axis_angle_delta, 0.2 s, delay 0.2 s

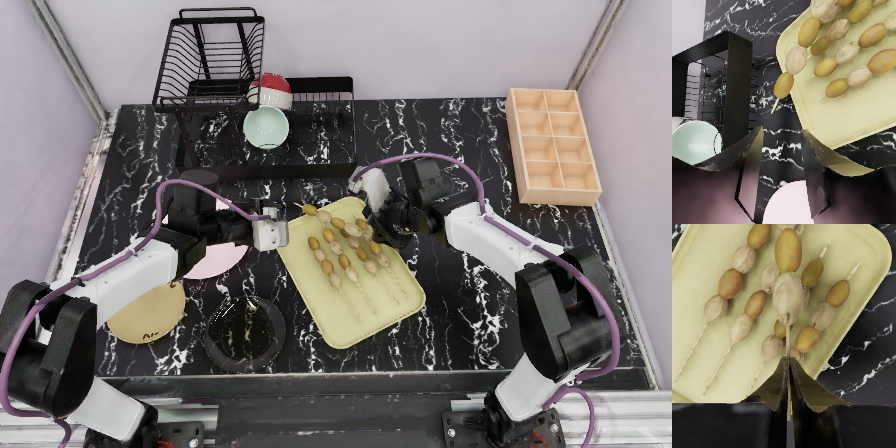R 346 -113 105, 36 58 -73, 85 -52 0, 1. L 370 76 152, 39 -81 -44, -78 -4 -63, 30. Camera -151 -25 956, 53 -1 -85, -4 -100 -1

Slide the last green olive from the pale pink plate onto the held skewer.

right position: -6.1 4.8 -2.0; rotation: 0.12 -0.08 -0.99 24.1; gripper: 0.0
left position: 0.8 9.8 1.3; rotation: -0.04 0.70 0.71 43.8
